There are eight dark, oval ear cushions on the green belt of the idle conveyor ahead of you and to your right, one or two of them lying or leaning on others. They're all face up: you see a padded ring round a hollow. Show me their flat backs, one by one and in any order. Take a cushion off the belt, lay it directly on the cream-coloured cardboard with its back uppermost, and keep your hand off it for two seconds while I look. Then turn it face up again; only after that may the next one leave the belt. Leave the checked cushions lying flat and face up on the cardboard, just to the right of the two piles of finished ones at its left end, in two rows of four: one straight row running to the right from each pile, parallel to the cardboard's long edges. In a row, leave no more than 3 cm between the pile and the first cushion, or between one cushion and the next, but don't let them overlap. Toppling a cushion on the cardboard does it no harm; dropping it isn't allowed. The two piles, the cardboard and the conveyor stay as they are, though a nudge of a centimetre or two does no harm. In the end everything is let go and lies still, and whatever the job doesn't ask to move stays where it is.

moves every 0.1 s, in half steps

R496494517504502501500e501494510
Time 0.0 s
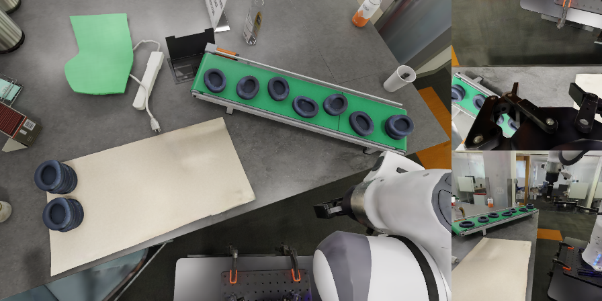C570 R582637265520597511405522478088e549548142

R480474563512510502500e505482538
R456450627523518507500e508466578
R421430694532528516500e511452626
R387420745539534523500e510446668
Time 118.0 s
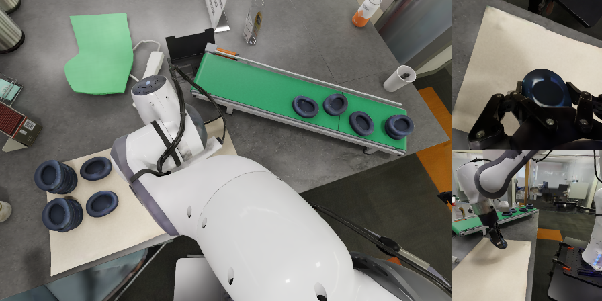C570 R487681293517596476423497436077e529555221

R450484507534448526490
R448484505532448528490
R448484505532448530490
R448484505530450530490
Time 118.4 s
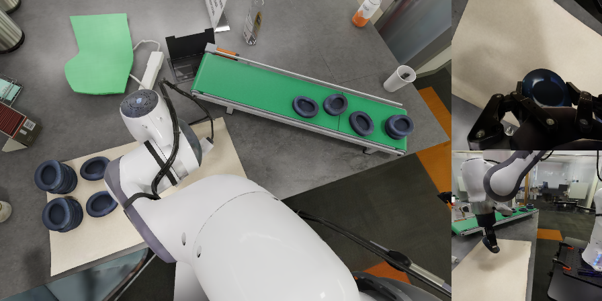C570 R476681296506600492439498421077e530552217

R446484503527450533490
R444484503525450535490
R442482506523452537490
R444482505521452538490
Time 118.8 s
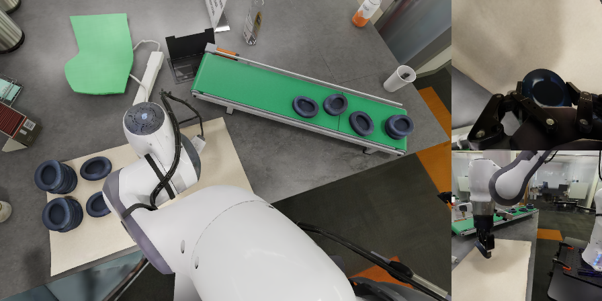C570 R464681298489599502458497409077e530552216

R444482507519452538490
R443484510519452538490
R441490512519452538490
R439494514517452538490
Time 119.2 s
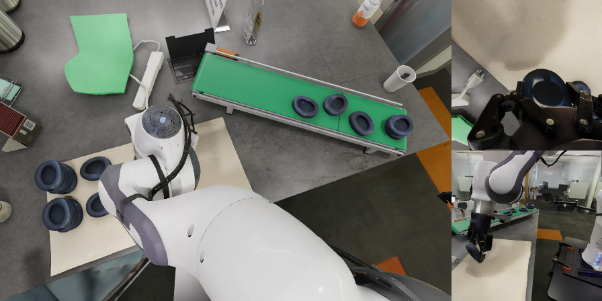C570 R453679299468595503478495403077e532553219

R436496517515452538490
R432496523513454539490
R429494529511454541490
R428494532509456541490
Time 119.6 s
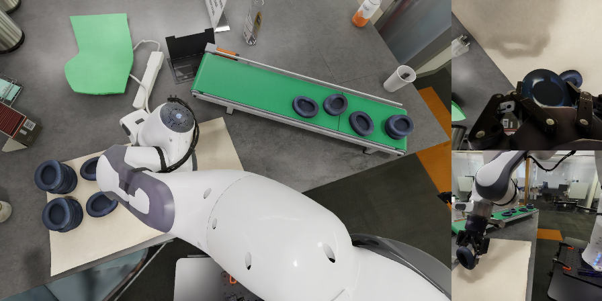C570 R443679300451587496499495400077e535557227

R425496530507454541490
R424498524504454542490
R424500522502454542490
R432520519500462542490
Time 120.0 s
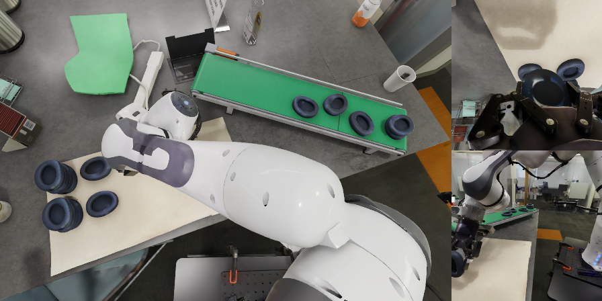C570 R432679302437576484519496402077e539567238

R442538518497468541490
R459536513500478530490
R473540510501484526490
R480536505503488522490
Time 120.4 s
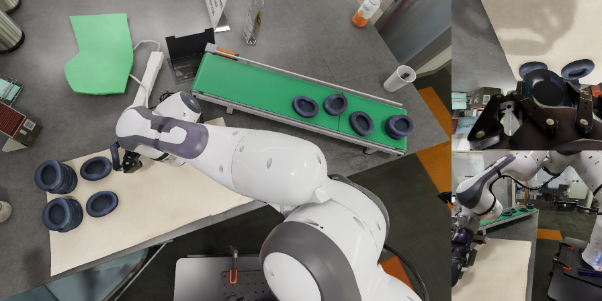C570 R426686304428566476528495404077e542579248

R484530500505488520490
R490522499504490516490
R492518499506492513490
R496514499506492511490
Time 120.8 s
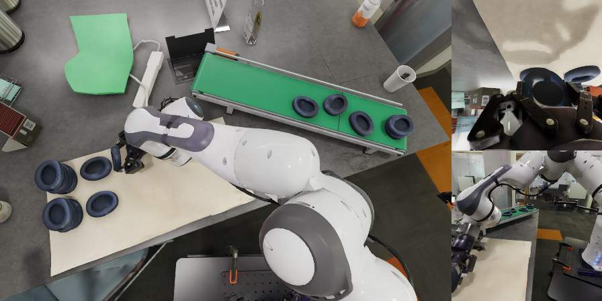C570 R425691304425560474530495405077e543586252

R497512496507492509490
R497510496507494507490
R497510494507494507490
R497510494507494507490
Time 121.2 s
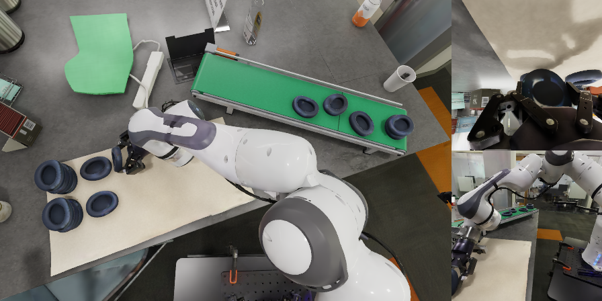C570 R424694304423558473530495405077e544589253

R499508496507494507490
R499504496509494507490
R501500496509494505490
R501500496508494503490
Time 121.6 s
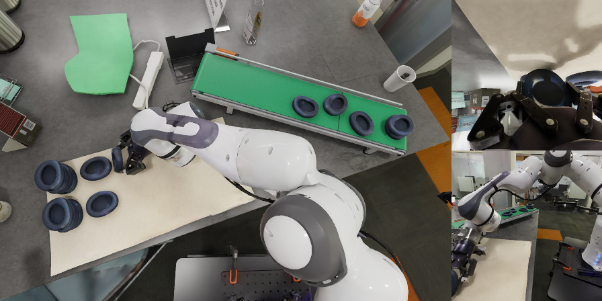C570 R424695304422556473530495405077e544591254

R501500496510494503490
R501500496510492503490
R501500496508494501490
R503500496506496499490
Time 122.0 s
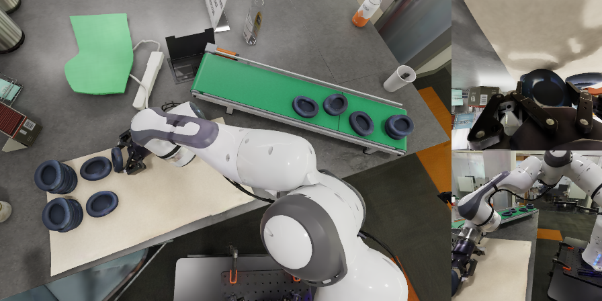C570 R424695304422556473532499405077e544591254

R503502496
R503502496502498498514
R503502496500500498511
R503502496500500498511
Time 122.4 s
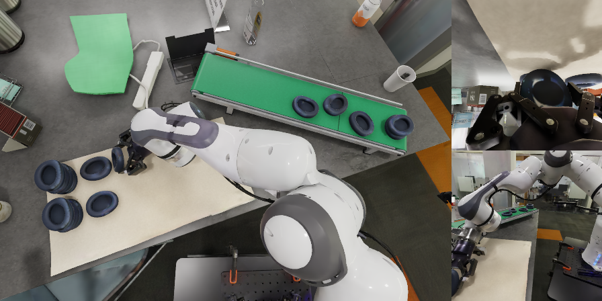C570 R424695304422556473533500406085e544591254

R503500496500500498506
hold
hold
hold
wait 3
